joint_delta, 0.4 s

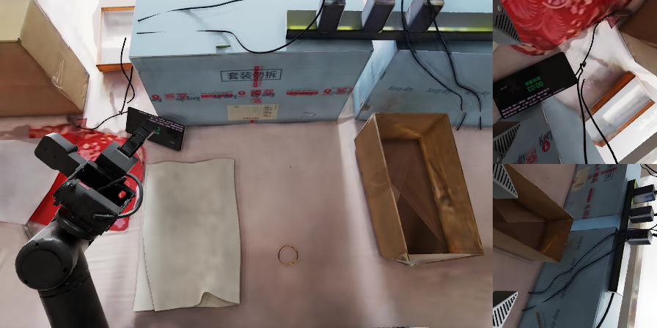R joints 25 -21 -75 -154 1 75 96, 266 -448 276, 75 31 -58, 38 -93 -1, 108. L joints 4 6 20 -126 93 54 65, 480 260 93, 70 -10 -71, 47 -69 55, 95. Camera 156 38 762, 36 -2 -93, -5 -100 0

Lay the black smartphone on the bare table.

L417526468605611387623493
